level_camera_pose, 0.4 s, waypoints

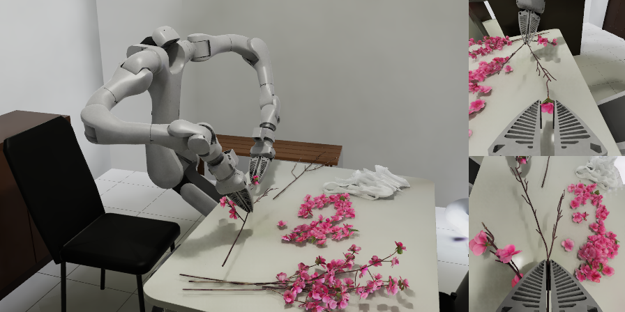R 52 743 1513, 46 85 27, 87 -37 -31, 5. L 87 764 1814, -21 60 -77, -91 16 37, 23. Camera 831, 0 34 94, 100 0 0
R513686628546585527587463469005 L522691704479560423409516537023

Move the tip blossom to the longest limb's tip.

R513686628546585525587462468004 L521691702477561424409516539022
